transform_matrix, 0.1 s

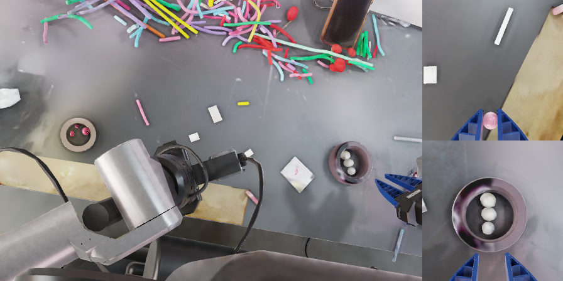R 254 -321 97, 38 27 -88, 57 -82 0, 22. L 198 66 54, 24 -41 -88, -86 -51 0, 11. Camera 100 233 855, 20 -23 -95, 16 -95 27
right matrix: 0.722 0.575 0.385 0.254 0.508 -0.818 0.269 -0.321 0.469 0.001 -0.883 0.097; gripper: 0.022
left matrix: 0.449 -0.862 0.237 0.198 -0.760 -0.507 -0.407 0.066 0.471 0.003 -0.882 0.054; gripper: 0.011

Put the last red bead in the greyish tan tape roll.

right matrix: 0.725 0.573 0.383 0.252 0.504 -0.820 0.272 -0.321 0.470 -0.004 -0.883 0.098
left matrix: 0.451 -0.861 0.235 0.198 -0.759 -0.509 -0.406 0.067 0.469 0.005 -0.883 0.053; gripper: 0.005
